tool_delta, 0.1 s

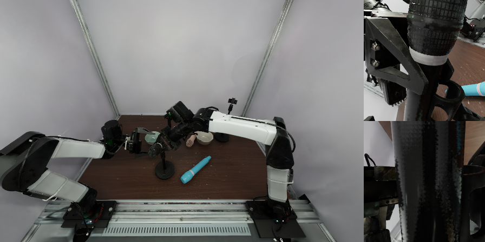R -98 429 360, -75 66 -8, 61 63 -49, 34. L -137 446 391, 99 1 -13, -9 78 -62, 91. Camera 670, 1 62 79, 100 -2 0

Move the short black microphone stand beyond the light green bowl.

R492501493503500500466 L500500516501500502501
